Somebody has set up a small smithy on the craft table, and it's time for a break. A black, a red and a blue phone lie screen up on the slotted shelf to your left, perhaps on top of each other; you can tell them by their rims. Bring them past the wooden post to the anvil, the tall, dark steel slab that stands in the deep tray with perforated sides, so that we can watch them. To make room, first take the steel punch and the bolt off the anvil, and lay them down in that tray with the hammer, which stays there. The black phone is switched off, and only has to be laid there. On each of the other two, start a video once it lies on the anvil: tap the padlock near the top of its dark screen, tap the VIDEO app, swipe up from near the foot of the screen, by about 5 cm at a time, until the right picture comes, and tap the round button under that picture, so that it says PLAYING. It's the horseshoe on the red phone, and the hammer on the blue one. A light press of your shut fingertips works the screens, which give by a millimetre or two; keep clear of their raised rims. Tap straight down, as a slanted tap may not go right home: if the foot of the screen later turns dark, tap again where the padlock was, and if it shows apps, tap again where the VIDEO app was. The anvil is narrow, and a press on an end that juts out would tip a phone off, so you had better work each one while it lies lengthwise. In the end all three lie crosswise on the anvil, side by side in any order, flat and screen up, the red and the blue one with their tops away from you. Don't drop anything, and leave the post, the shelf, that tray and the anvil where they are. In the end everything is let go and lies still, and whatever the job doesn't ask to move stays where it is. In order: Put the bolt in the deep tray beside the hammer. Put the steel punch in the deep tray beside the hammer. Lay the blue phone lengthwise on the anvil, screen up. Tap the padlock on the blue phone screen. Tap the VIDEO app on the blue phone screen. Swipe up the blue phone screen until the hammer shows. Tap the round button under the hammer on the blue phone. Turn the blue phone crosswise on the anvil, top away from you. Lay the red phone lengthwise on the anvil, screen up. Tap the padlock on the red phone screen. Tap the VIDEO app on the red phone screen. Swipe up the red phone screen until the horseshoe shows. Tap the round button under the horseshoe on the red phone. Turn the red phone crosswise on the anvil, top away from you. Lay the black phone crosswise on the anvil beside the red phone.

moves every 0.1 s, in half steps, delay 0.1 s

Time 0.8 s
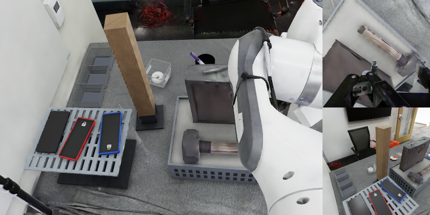C555 R538669354487599505418492443061e512592236

R518474697494428487486
R517480695494428487492
R514500671497436487489
R513516648498444486495
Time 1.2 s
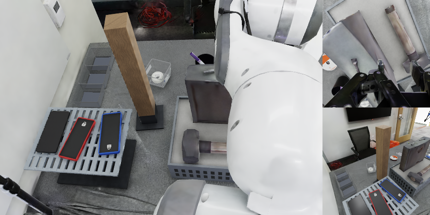C555 R539666381494600501443497418045e508591265

R510536603498462489500
R507546568499478493500
R504544541502488496500
R504538526502494499500
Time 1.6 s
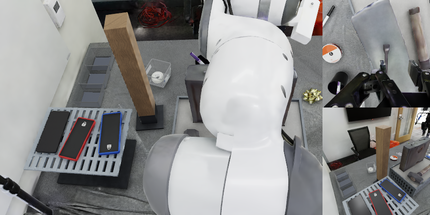C555 R541673395500600499458499409040e505596282

R502520517
R499510511
R498502510504496502500
R498500510505496503500
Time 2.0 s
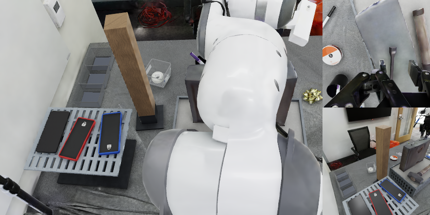C555 R541676397501600498459499409040e504597284

R498500510505496503500
R498500507
R498502504
hold
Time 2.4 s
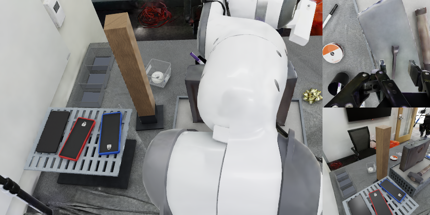C555 R541676398501600500460500408040e504597284

hold
hold
hold
hold
